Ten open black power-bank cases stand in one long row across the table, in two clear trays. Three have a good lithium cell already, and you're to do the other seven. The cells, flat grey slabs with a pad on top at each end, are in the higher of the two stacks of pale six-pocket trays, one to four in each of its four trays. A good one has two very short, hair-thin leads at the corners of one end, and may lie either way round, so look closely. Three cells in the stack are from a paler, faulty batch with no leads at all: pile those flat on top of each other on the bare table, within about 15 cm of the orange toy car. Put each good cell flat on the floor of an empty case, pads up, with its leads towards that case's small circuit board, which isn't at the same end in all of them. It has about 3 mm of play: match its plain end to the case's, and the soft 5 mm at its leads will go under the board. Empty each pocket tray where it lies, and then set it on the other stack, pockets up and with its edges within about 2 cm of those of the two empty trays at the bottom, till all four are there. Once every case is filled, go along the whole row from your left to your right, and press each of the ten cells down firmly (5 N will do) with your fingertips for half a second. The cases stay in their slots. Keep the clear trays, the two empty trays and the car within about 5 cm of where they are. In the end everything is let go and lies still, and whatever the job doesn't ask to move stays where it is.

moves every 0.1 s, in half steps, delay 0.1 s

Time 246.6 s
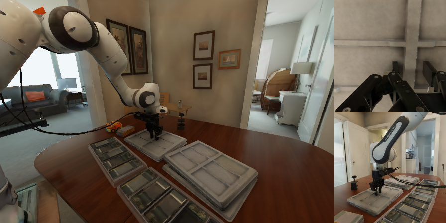C517 R477604445500600499424500565042e422471364

hold
hold
hold
R500498498500498500460
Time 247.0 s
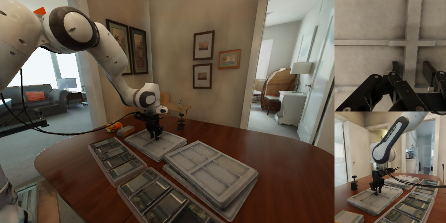C517 R477604445500600500424500565042e422471363

R500500498500498500460
R500500498500498500461
R500500498500498500471
R500500498500498500481
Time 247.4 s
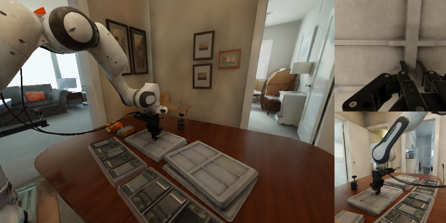C517 R477604445500600500424500565018e422471363

R500500498500498500484
R500500498500498500484
R500500498500498500484
hold
